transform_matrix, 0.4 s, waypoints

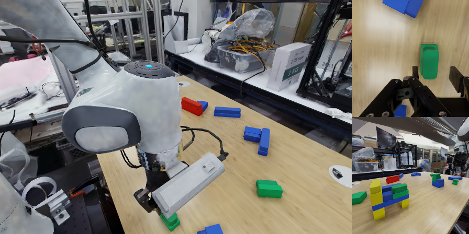R 329 -148 83, 0 0 -100, -100 -9 0, 51. Camera 224 -384 508, 44 71 -56, 83 -55 -5
matrix: 0.092 -0.996 0.002 0.329 -0.996 -0.092 0.002 -0.148 -0.002 -0.002 -1.000 0.083; gripper: 0.051

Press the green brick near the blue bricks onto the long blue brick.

matrix: 0.092 -0.996 0.003 0.328 -0.996 -0.092 0.003 -0.145 -0.002 -0.004 -1.000 0.021
